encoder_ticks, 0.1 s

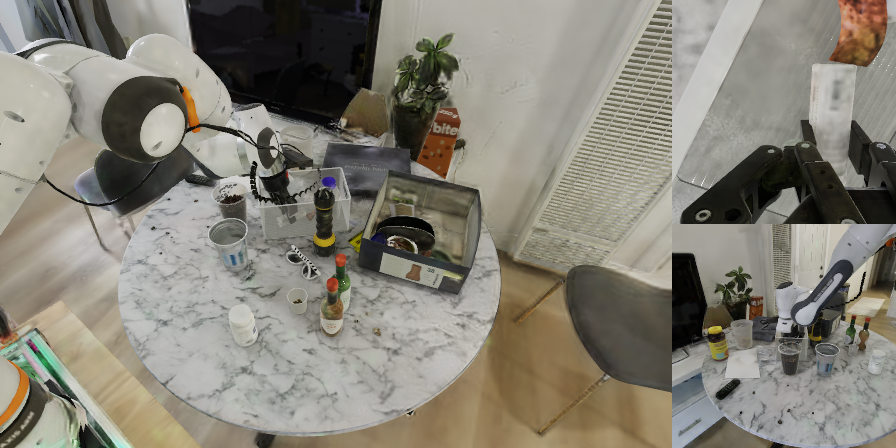R joints 3 56 10 -86 -35 140 -129, 687 98 24, 7 -23 -97, -28 -94 20, 28. Camera 128 -468 762, 59 41 -70, 59 -81 2
2080,2682,2165,1075,1652,3637,577,28

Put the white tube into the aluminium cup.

2081,2679,2163,1073,1652,3638,583,0
